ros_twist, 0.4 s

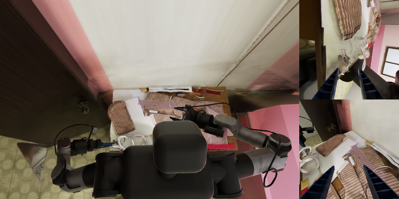R 313 -84 176, 38 81 -44, 87 -47 -12, 60. L 154 303 41, 15 -88 -46, 8 -45 89, 38. Camera 10 47 1307, 33 1 -94, -2 -100 -2

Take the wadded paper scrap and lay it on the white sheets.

right_twist: {linear: {x: 0.000, y: 0.000, z: 0.000}, angular: {x: 0.00, y: 0.00, z: 0.00}}
right_gripper: {position: 0.062}
left_twist: {linear: {x: -0.008, y: 0.048, z: 0.145}, angular: {x: 0.00, y: 0.00, z: 0.00}}
left_gripper: {position: 0.038}
